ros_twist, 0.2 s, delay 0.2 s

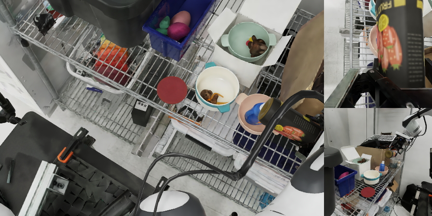R 641 -336 175, 24 64 -73, 95 1 32, 67. Camera 183 -235 1110, 31 21 -93, 56 -83 0

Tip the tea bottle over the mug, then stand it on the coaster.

twist: {linear: {x: 0.000, y: 0.000, z: 0.000}, angular: {x: 0.00, y: 0.00, z: 0.00}}
gripper: {position: 0.027}
